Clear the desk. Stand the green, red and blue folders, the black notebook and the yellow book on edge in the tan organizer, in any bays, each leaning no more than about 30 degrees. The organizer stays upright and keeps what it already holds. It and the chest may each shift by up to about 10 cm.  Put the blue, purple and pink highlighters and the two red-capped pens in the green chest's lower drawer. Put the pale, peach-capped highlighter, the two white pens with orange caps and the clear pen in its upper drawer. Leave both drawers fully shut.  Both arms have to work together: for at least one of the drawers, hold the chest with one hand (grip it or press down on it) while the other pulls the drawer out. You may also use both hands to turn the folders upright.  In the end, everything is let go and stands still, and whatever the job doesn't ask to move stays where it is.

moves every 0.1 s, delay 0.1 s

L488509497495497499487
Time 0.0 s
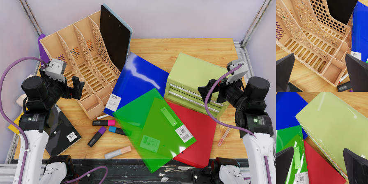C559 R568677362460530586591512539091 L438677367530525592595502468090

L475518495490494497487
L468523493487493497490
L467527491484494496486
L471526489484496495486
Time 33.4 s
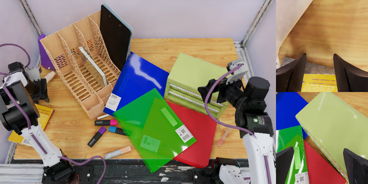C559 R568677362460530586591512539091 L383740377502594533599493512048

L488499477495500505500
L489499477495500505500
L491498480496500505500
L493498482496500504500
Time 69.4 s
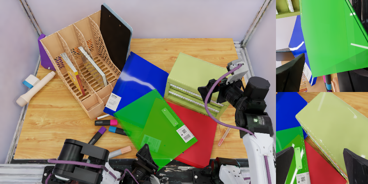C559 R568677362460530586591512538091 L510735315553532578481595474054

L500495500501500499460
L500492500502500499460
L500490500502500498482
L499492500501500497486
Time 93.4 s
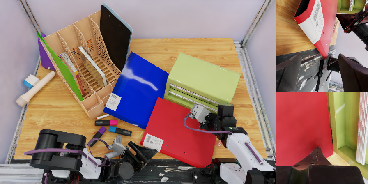C559 R583740348484580558553457573000 L516730310564533569531406516066

R499506495
R499506494497500501500
R499506494497500501500
R499506493497500501500
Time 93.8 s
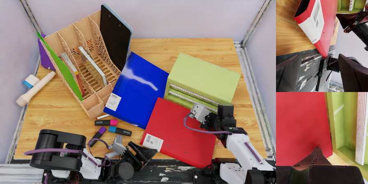C559 R583740348484579559553456572000 L516730310564533569531406516066

R499506493497500501500 L504503504
R499506493497500501500 L507505508
R499506493496500501500 L511506512
R499506493496500501500 L515507512501502500500
R499506493496500501500 L522501511501503498500
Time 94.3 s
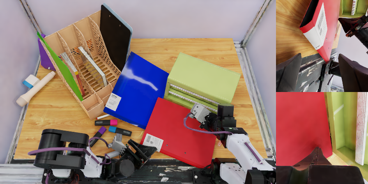C559 R583740348484579560553456572000 L515732312562534570532407517066

R499506493496500501500 L527495511501504497500
R499506493496500501500 L528492511500504496500
R499506493496500501500 L526493510500503497500
R499506493496500501500 L523496507500503498500
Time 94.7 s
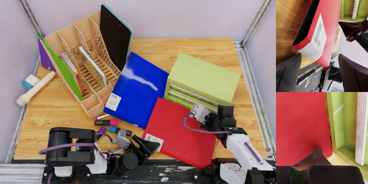C559 R583740348484579560553456572000 L519733318562535570533407517066

R499506493496500501500 L518498502501503498500
R499506493496500501500 L515499502501503499500
R499506493496500501500 L514499503
R499506493496500501500 L516496505
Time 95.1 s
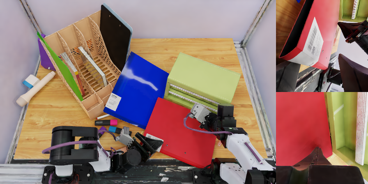C559 R583740348484579560553456572000 L522733320563535570533407517066

R499506493496500501500 L517496505501502498500
R499506493496500501500 L516498505
R499506493496500501500 L515497503
R499506493496500501500 L513496502
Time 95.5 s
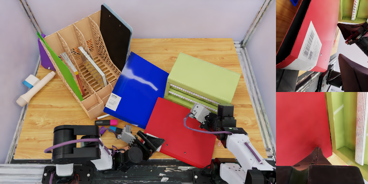C559 R583740348484579560553456572000 L524733322563535569533407517066

R499506493496500501500 L512496500501502498500
R499506493496500501500 L511496499501502497500
R499506493496500501500 L511495500501501497500
R499506493496500501500 L511495500501501497500
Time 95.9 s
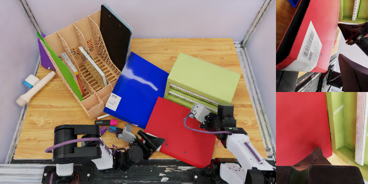C559 R583740348484579560553456572000 L524734322563535569534407516066

R499506493496500501500 L510495500501501497500
R499506492496500501500 L507494499500501497500
R499506492496500501500 L505494499
R499506492496500501500 L503495500
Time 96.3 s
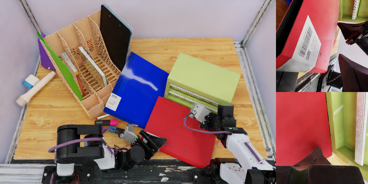C559 R583740349484579560553456572000 L526734322564535569533407516066

R499506492496500501500 L502495500
R499506492496500501500 L502496500
R499506492496500501500 L502496500
R499506492496500501500 L501496500
R499506492496500501500 L501497501
R499506492496500501500 L501497500
R499506492496500501500 L501497500
R499506492496500501500 L501497500
R499506492496500501500 L501497500
R499506492496500501500 L501498500
R499506492496500501500 L501498500
R499506492496500501500 L501498500
R499506492496500501500 L500498500
R499506492496500501500
R499506492496500501500
R499506492496500501500 L500495500501500499460
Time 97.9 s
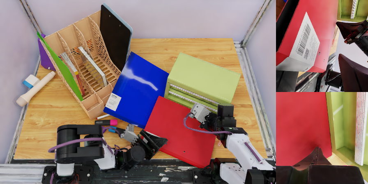C559 R583740349484579560553456572000 L527733322564534568532407516066

R499506492496500501500 L500492499502500498460
R500491490496500501500 L499489499503500498460
R501478487495500501500 L499486498503500497472
R501475487495500501500 L499486499503500497476
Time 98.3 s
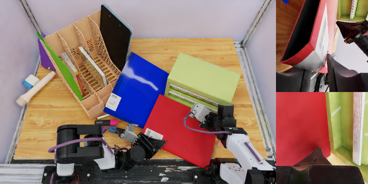C559 R583739349485578560553455572000 L527731322565532569530406516021

R502465486496499502500 L495495498504500501484
R505453493501499502500 L494499499502499502485
R506448500505498502500 L493499498502499502486
R507444498508496503500 L493497499502498501490
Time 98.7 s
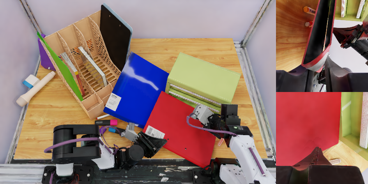C559 R584734342484583553555463575000 L528727322567528569527405512016

R507447491508494504500 L492496498502498500490
R508448488508493504500 L492496499
R507445487510491504500 L490493496502498499490
R505445485510489504500 L489491494502498498490
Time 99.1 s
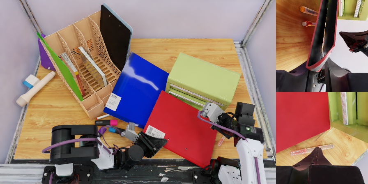C559 R588722338481581556559463572000 L528726322567526569527404510015

R504446484510489505500 L488489493502497498490
R498458490509488503500 L484481489504496498490
R492470497508488501500 L480472487506496498490
R488482502507488500500 L474463491509496501490
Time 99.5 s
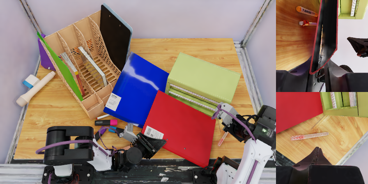C559 R593711332477577559561464571000 L527722320566523571527404506013

R492483505507491499500 L469463498512495506490
R497482508507494498500 L466475506514493512490
R499482509508495497500 L462485508512493518490
R501483508507497497500 L461494507510494522490
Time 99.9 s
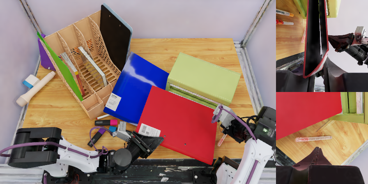C559 R590710331472576558557464574000 L522702317566511574518402499012

R501488506505498498500 L460495505509495524490
R501493504503499498500 L470503502507496521490
R501497502 L473502501505497521490
L475498500503497521490
